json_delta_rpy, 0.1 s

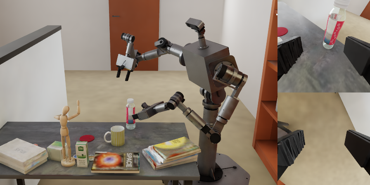R 356 -454 202, 27 1 -96, 57 -81 15, 72. L 425 111 152, 28 -83 -48, -91 -39 14, 72. Camera 997 1678 894, -32 -88 -34, -94 34 0

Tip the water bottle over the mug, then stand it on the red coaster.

{"left": {"position": {"x": -4.6, "y": -14.3, "z": -3.1}, "rotation": {"roll": -1.1, "pitch": -2.3, "yaw": -0.5}}}
